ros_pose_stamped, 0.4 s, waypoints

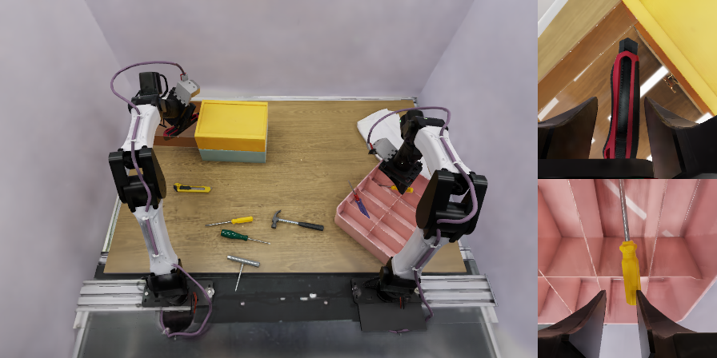R 296 -383 105, -2 -2 -100, 72 -70 0, 30. L 566 326 125, 61 -38 -69, -67 -72 -19, 47. Camera -165 43 961, 50 -1 -87, -1 -100 0
right_pose: {position: {x: 0.2956, y: -0.3834, z: 0.1046}, orientation: {x: 0.921, y: 0.390, z: -0.015, w: 0.004}}
right_gripper: {position: 0.0304}
left_pose: {position: {x: 0.5661, y: 0.3257, z: 0.1255}, orientation: {x: 0.842, y: -0.371, z: 0.387, w: 0.055}}
left_gripper: {position: 0.0471}

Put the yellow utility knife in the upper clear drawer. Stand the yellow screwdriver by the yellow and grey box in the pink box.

right_pose: {position: {x: 0.2952, y: -0.3779, z: 0.1411}, orientation: {x: 0.920, y: 0.391, z: -0.026, w: -0.009}}
right_gripper: {position: 0.0316}
left_pose: {position: {x: 0.5289, y: 0.3352, z: 0.1880}, orientation: {x: 0.834, y: -0.399, z: 0.376, w: 0.067}}
left_gripper: {position: 0.0473}
